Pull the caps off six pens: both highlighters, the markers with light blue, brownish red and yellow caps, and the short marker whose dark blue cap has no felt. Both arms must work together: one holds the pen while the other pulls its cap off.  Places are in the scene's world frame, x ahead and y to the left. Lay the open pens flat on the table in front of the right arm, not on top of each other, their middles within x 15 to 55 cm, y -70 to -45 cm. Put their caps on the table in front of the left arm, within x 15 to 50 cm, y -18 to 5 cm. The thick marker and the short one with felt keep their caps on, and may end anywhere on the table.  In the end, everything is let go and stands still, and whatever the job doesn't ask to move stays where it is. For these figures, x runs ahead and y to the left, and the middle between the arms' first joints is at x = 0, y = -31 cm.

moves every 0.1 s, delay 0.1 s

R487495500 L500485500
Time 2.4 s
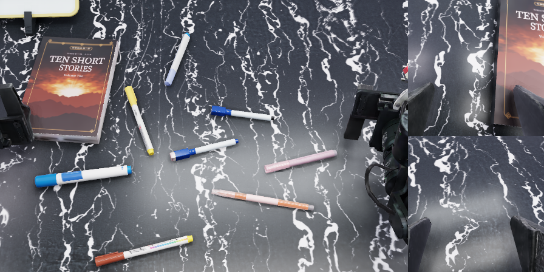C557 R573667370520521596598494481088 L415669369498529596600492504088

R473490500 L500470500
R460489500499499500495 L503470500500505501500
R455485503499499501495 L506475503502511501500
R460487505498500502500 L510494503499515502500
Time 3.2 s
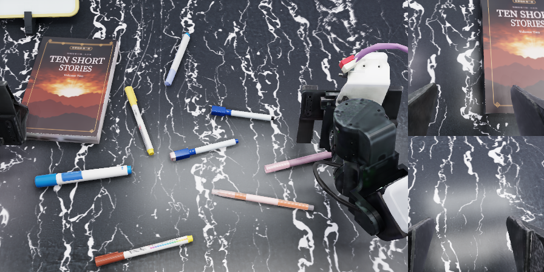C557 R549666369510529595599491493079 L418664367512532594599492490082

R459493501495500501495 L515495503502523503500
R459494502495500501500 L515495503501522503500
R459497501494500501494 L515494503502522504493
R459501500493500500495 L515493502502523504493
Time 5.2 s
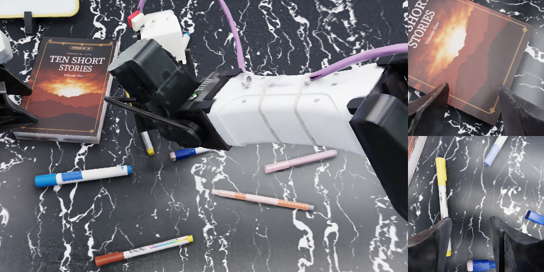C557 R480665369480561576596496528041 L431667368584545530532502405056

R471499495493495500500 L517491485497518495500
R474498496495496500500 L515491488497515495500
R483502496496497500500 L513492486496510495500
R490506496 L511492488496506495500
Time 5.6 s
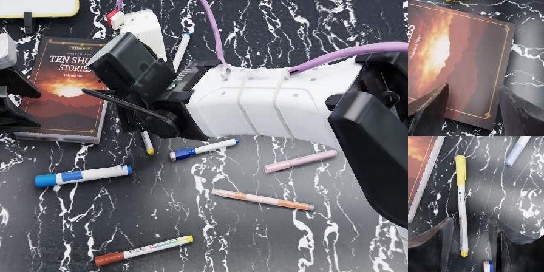C557 R474665368477565572595497532037 L433667367587545518518503402056

R494508496 L509492490496503496500
R495508498 L507492493496502496500
R495509498 L507493495497502496500
R495509498 L506493496497501496500
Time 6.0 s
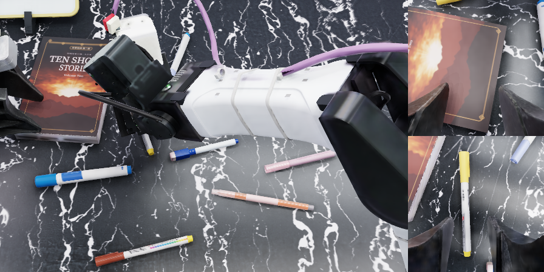C557 R473668367477567570594497534037 L434666365589545513514502401056

R495511499 L505495497497500496500
R495509498 L504496497497500497500
R495506499 L503497499499499497500
R495503499 L502498501
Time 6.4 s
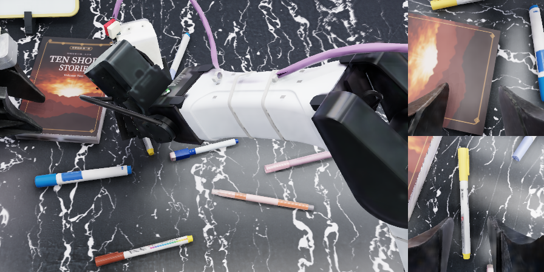C557 R473670367477568570594496534037 L435665364590543511513499401056

R494501499
R495501499
R495502499
R496502498
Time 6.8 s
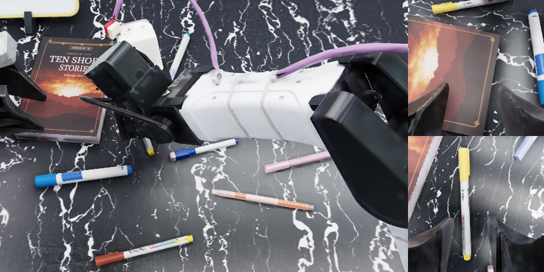C557 R473670367477568570594497534037 L436665364590542511513499401056

R497502498
R498501499
hold
L500501498
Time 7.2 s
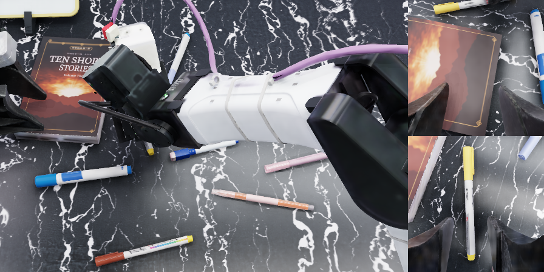C557 R472671367476567570594498534037 L435665364590542512513500401056

L500501498
hold
hold
hold
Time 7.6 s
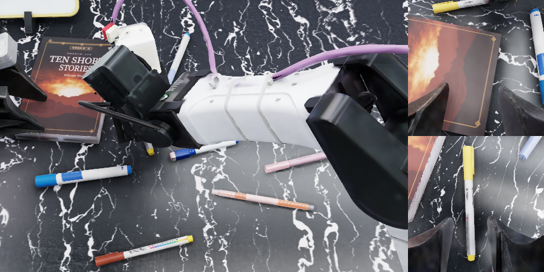C557 R472671367476567570594498534037 L436665364590542512513499401056

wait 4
R499504500
R498509500501499501500
R498514500
R499519500
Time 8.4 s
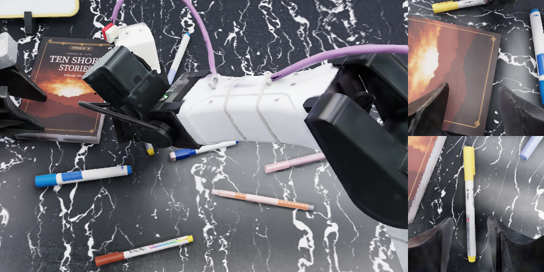C557 R471671367476567570594499534037 L436665364590542512513499401056

R503523497499499498500
R504524495498498497500
R506523493497498497500
R507522492497498497500
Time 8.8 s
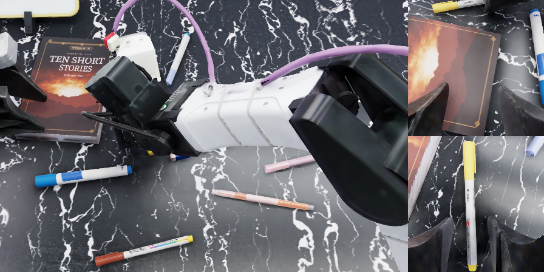C557 R471676367476567570594498534037 L436665364590542512513499401056

R508524491496498496500
R510529489495498494500
R510527489495498494464
R510525489495498494464
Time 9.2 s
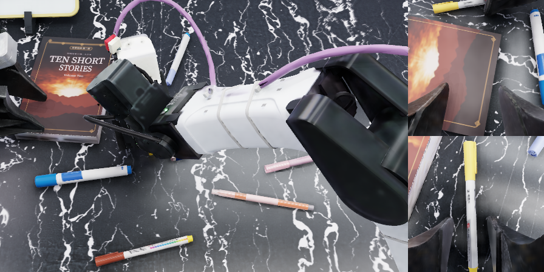C557 R471677368475566571594499534031 L436665364590542512513499401056

R509521490495498495476
R508517491496498495492
R507503492497498496492 L508500497500502500500
R505488494497498497492 L517500496500504500500
R503474496498499498492 L524499494500506500500
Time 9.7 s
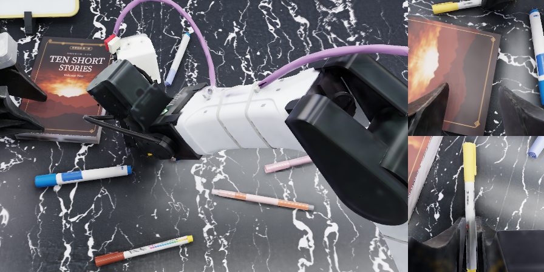C557 R471677368475565571594499534009 L436665363590542511513499401056

R503471496 L521499497500505500500
R502464496499491499492 L520499498500505500500
R502458496500484501492 L519500498500504500500
R507457494501478502492 L523500497501505500500
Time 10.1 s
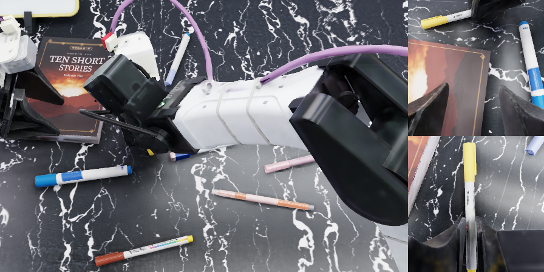C557 R471675367475568569593497536009 L443665362591542505506498400056

R515461491502474502492 L526500496501506499500
R524474489502473501492 L526499497501505499500
R523483488502471501492 L525499498501505499500
R520486487502470502492 L526499498501505499500
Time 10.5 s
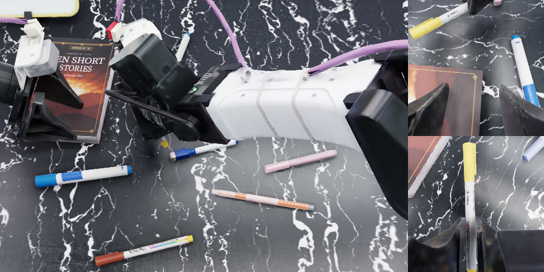C557 R476668364462569561584499554009 L451665360591542499500498400056

R517485487503469503492 L527498498501505499500
R517483486503469504492 L527498498501505498500
R516481486504469505492 L526498498501505498500
R516481485504469505492 L526498499501504498500
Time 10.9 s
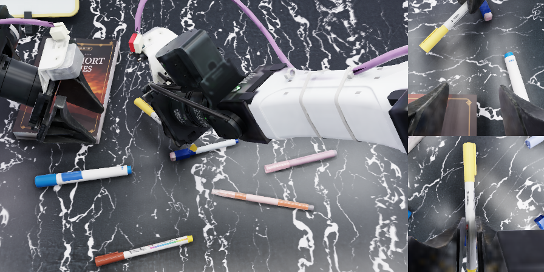C557 R484669360449571549569500572009 L459665357590543493493497400056

R517483484504468505492 L527498499501504498500
R518485482504468504492 L527498498501505498500
R519487480503468504492 L527497498501505497500
R521489478502468503492 L527497499501505497500
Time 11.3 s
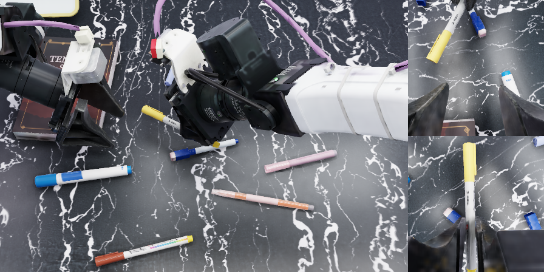C557 R490667358437569536550501587009 L466665356589543487487497401056

R522491475501467503492 L528496500501505497500
R516493477501474502492 L529496501501503497500
R510494479500481502492 L529496502501501497500
R504495481500488502492 L527496504501500497500
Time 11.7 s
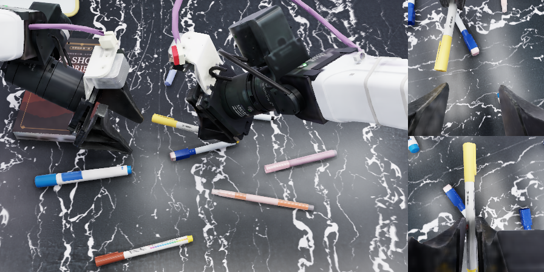C557 R495666356430568522529500596009 L474665353588543482481496402056

R502494485499491502492 L523497504501499497500
R502493487500494502492 L519496504501499497500
R501492489500494503492 L517496504503499497500
R500491491500495504492 L517495504503500497500
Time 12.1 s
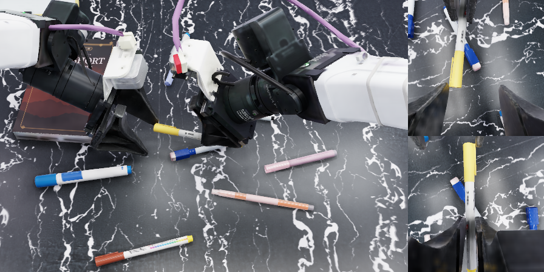C557 R496666353429569517524500597009 L479666353588543481482495402056

R500494494500497502492 L514496504503500497500
R501499497 L513497505503499498500
R503504499 L513498504502499498500
R503504500 L510498503
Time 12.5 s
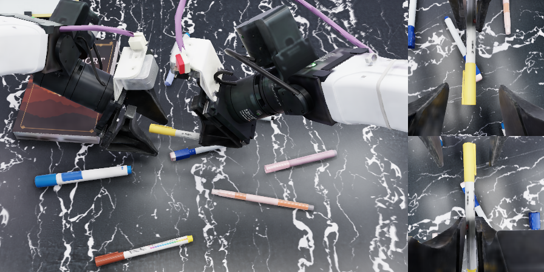C557 R495663351426566514519500598009 L483665352589542482482496402056

R502504501 L507497505503500498500
R502503502 L504497506503500498500
R501502502 L503498506503500499500
R501502502 L503498506503500499500
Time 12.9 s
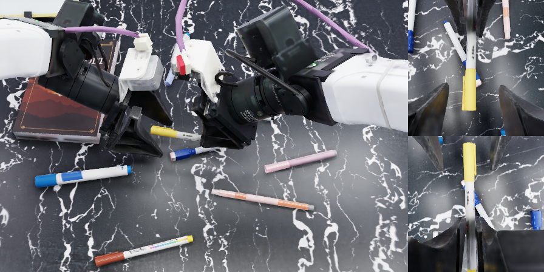C557 R496664351427567514519501598009 L484665352589542482482495402056

R500502501 L503498506503500499500
R500502501 L503498505503500499500
R500502501 L502498504
R500502501 L502498503
R500502501 L501499502
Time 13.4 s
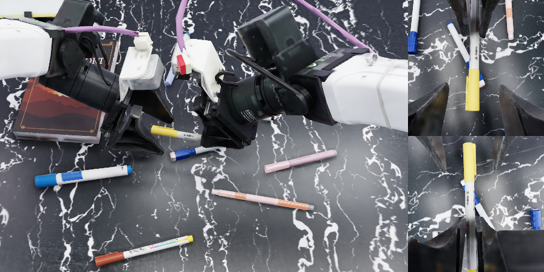C557 R496664351427567514520501598009 L484665353589541483482498402056

R500502501
R500502501
hold
hold
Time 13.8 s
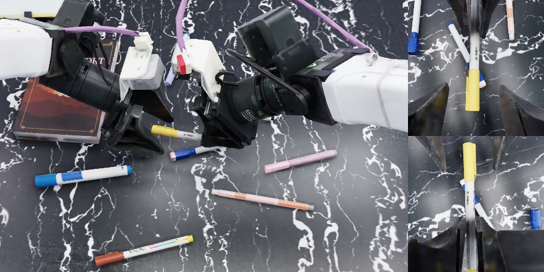C557 R496664351427567515520500598009 L485665353589541483482498402056

hold
hold
hold
hold
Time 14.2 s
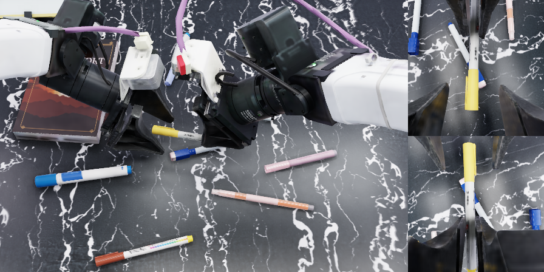C557 R496664351427567515520500598009 L485665353589541483482498402056

hold
hold
hold
hold
L504502498499500497474
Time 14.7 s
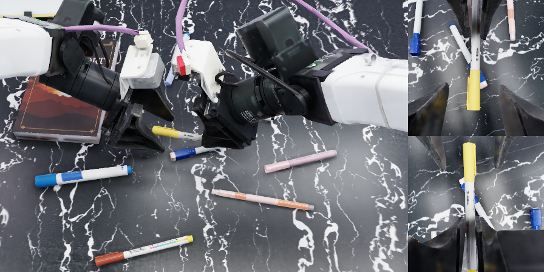C557 R496664351427567515520501598009 L485664353590541483482498402056

L507503498498500494474
L507503497498500494460
L505504495497500495469
L502506493496500497476
